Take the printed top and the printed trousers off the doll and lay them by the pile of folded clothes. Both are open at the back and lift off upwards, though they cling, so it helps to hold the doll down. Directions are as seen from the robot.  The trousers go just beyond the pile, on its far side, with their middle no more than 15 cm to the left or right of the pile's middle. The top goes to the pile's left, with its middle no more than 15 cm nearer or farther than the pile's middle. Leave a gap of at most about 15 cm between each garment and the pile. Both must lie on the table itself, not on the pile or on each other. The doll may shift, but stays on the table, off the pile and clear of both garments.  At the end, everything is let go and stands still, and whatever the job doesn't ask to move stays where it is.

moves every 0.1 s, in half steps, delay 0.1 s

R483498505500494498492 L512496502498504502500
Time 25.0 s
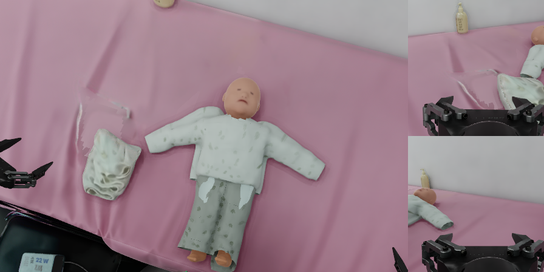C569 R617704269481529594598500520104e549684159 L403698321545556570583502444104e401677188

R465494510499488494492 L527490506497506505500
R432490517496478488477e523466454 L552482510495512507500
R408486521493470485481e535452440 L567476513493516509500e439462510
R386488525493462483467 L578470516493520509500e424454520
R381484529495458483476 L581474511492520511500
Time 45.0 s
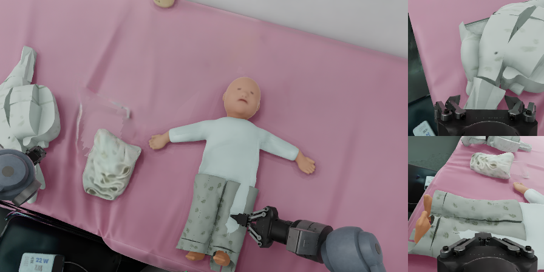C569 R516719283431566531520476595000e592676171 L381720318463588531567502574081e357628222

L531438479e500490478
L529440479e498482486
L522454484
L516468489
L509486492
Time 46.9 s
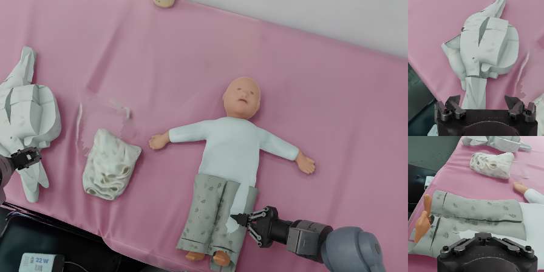C569 R516719283431566531520476595000e592676171 L394693313478589539591504542081e360624205

L550484494506574509508
L549494492506574511508
L555504487505582515509e520376476
L563506488507586515505e517438481
L565508487506584513507
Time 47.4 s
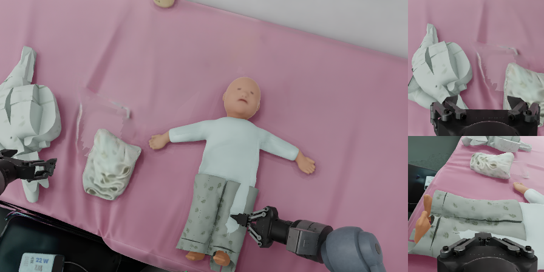C569 R516719283431566531520476595000e592676171 L409688314503584554596513475090e363599196

L561506490506580511505
L556504493506576511507e494506511
L554504497508574511505e485526521
L557500499510574509507
L556502495510574511505
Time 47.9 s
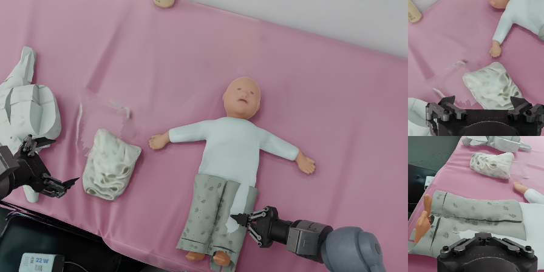C569 R516719283431566531520476595000e592676171 L428689310534582546551525418099e362598199

R513488494 L560502492510574515500e475538557
R525478490 L565502489510574515500e472556567
R536464484 L571496490510574515500
R542454481 L569498487510574515500
R528456512 L570498484510576515500e486544604
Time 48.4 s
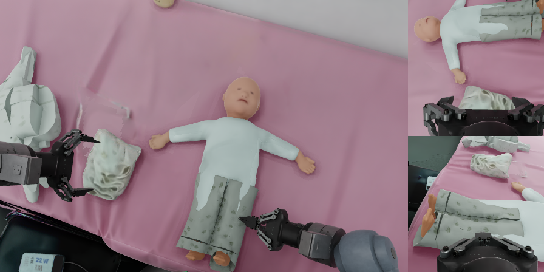C569 R522715281432566531520476595000e594673170 L445690305548585523482536408103e357605218

R513462542 L566504481509576517500e494546612
R495472572 L568502481510576515500
R484482586 L563506478510574515500
R478486589 L572516468514574512500
R478488587e510520600 L583524460517576507500
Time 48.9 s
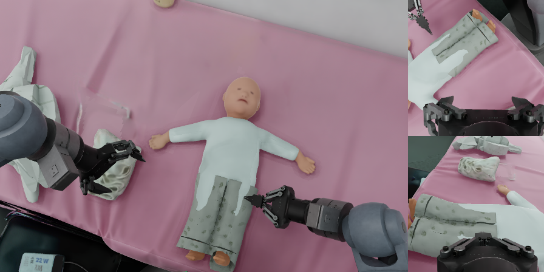C569 R523709295432566531520476595000e597677184 L461692297543590498422536448103e357613248

R480494578498500500500e511510595 L587540439519576505500
R485498571496500499500 L589552427521574503500
R485504567494500499500 L581550424516566501500e556500606
R482506566491502497500 L570546432514558500500e563494599
R486506553491502497500e504494572 L546532458512542500500
